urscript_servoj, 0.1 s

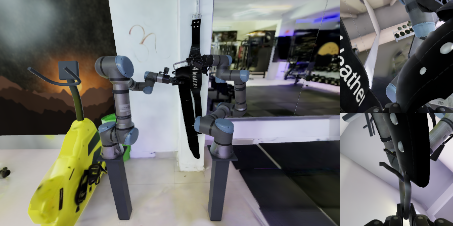R joints 52 0 -123 -54 57 139, 165 -162 1265, -33 94 4, -74 -23 -63, 12. L joints -107 -94 -113 -13 19 -304, 378 -135 1089, -4 -98 -21, -95 10 -30, 13. Camera -843 -76 1275, 93 5 -35, 4 -100 -4
servoj([0.9059, 0.0008, -2.1386, -0.9507, 1.0004, 2.4236]) # right
rq_move(219) # right
servoj([-1.8696, -1.6451, -1.9655, -0.2307, 0.3312, -5.3062]) # left
rq_move(218) # left

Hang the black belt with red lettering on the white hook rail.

servoj([0.9479, -0.0368, -2.0907, -0.8854, 0.8881, 2.6570]) # right
rq_move(255) # right
rq_move(254) # left
